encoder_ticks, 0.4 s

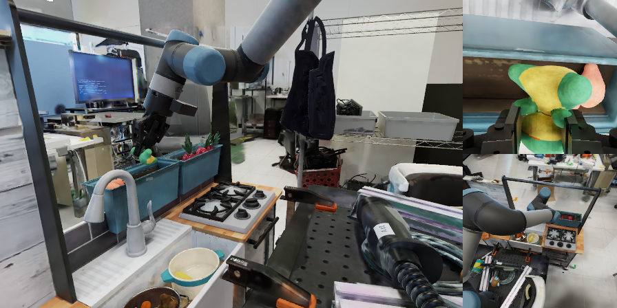R joints -206 -44 80 -138 -69 -213, 787 -133 339, 32 24 -92, -20 96 18, 25. Camera 274 355 502, 45 -86 -25, -89 -46 0
-292,1550,2957,482,1259,-380,25

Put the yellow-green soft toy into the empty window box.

-292,1591,2931,437,1286,-328,0
